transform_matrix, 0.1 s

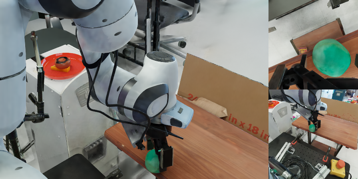R 444 85 34, 0 0 -100, 34 94 0, 86. Camera -45 -404 751, 53 64 -56, 77 -64 0
matrix: -0.941 0.337 -0.004 0.444 0.337 0.941 0.000 0.085 0.004 -0.001 -1.000 0.034; gripper: 0.086

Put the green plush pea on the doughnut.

matrix: -0.941 0.338 0.001 0.442 0.338 0.941 0.003 0.084 0.000 0.003 -1.000 0.033; gripper: 0.087
